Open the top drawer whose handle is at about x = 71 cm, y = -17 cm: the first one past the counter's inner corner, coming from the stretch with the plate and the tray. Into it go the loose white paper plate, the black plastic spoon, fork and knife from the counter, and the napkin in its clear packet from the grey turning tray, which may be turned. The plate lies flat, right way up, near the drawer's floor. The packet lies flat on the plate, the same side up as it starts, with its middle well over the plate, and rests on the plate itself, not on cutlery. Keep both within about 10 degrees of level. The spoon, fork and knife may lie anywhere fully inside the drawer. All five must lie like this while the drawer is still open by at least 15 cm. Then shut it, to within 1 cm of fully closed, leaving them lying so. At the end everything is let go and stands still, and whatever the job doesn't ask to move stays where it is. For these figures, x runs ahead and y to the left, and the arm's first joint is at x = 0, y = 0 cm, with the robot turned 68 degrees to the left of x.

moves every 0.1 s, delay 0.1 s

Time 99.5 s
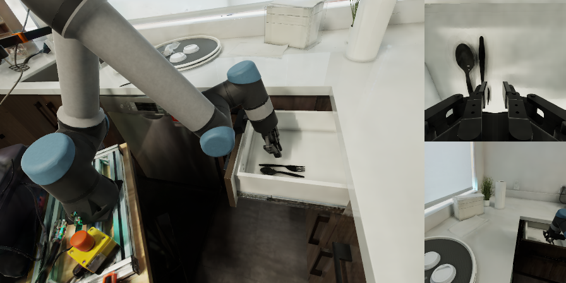C542 R534629373533594491528500596023

R454437588501494499500
R432423603501493499500
R445441577501494499500
R432435580501494499500
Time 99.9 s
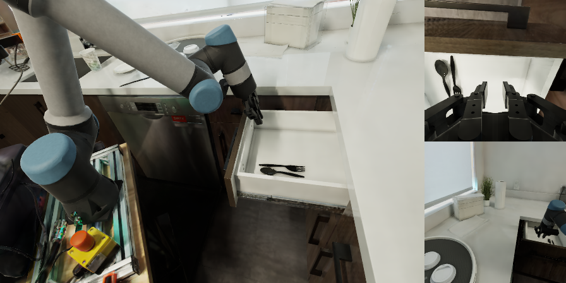C542 R523612397534594493522499597023

R437443567501494500500
R451457549501496500500
R467471532
R481484518
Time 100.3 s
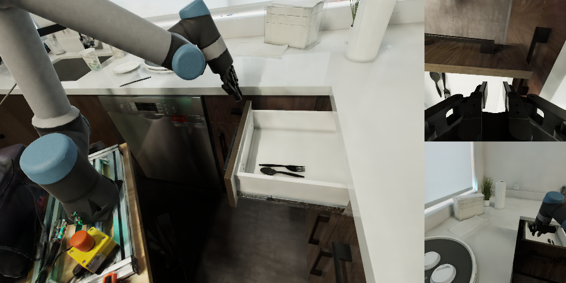C542 R509598414534594496518498598023

R491492510
R496496505
R498498503
hold
